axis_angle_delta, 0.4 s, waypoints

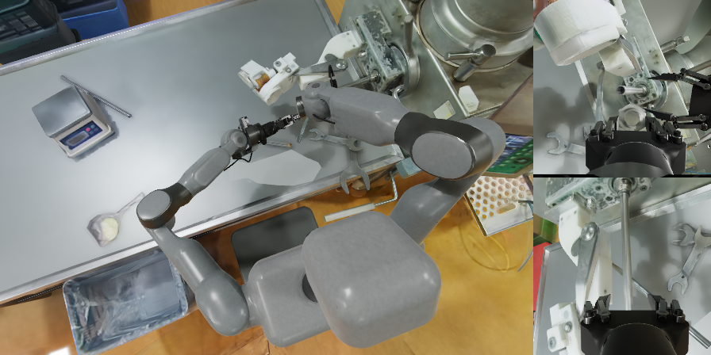R 568 -268 308, 48 -31 -82, -86 0 -50, 66. L 539 -207 265, 17 -98 -13, -37 -19 91, 46. Camera 115 85 1212, 24 -8 -97, -33 -94 0

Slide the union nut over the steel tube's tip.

right position: 0.0 0.0 0.0; gripper: 6.6
left position: 5.3 1.9 -0.9; rotation: -0.49 0.72 0.48 27.6; gripper: 0.0
